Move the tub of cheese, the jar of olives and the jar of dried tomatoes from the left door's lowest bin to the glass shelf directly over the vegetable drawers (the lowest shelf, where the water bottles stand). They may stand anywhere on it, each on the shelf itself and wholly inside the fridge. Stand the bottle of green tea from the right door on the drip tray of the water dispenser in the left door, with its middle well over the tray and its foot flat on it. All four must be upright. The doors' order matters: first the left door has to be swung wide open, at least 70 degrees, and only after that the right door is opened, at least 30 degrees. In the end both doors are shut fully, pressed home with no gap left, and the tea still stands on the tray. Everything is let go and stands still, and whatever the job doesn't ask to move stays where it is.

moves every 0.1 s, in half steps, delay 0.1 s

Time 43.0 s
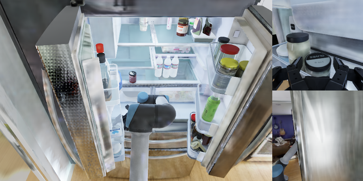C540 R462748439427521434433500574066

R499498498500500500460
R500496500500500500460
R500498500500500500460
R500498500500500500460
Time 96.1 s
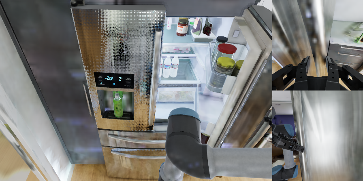C540 R641644372488558580599500515035

R419478505489510499500
R410474508489512499500
R394470513487512498500
R388468517487514498500
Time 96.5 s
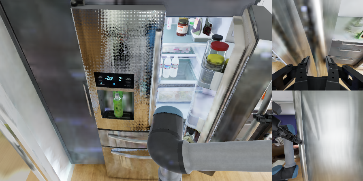C540 R626640373493564577600500508035

R381472524487514500500
R381476528487516500500
R386478533489514499500
R392478535489514499500
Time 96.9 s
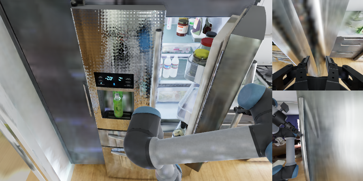C540 R605634377501570572600500499035

R400482541492512501505
R405486543492510501505
R414490546494506502500
R421492546496506501500
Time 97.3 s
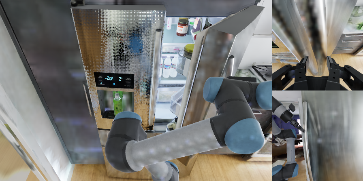C540 R588631385506574567600500492040

R425494547
R428494548497506499500
R432494549
R433492552496506501500
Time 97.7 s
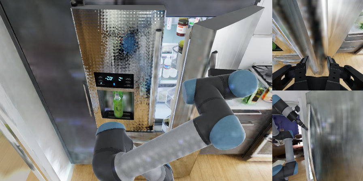C540 R573629395509575566599499488040

R438494553
R438496555
R443498556500502500500
R445498557
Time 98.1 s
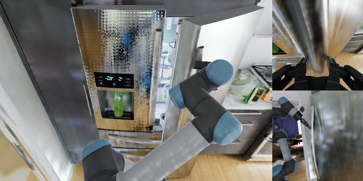C540 R563628403509576565599500486040

R451500555500506500500
R455502554501506502500
R461502552503508501500
R464502550503506501500
